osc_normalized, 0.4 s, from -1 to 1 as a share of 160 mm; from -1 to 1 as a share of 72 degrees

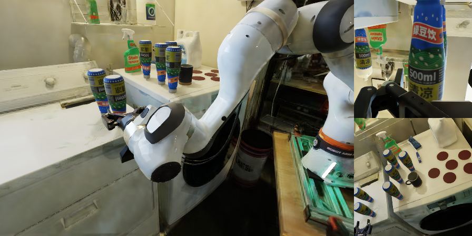R 735 293 30, 83 -56 1, 56 83 -1, 88. Camera 330 718 308, 35 -80 -49, -91 -42 4

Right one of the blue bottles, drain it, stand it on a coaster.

[0.195, -0.155, 0.006, 0.000, 0.000, 0.000, -1.00]
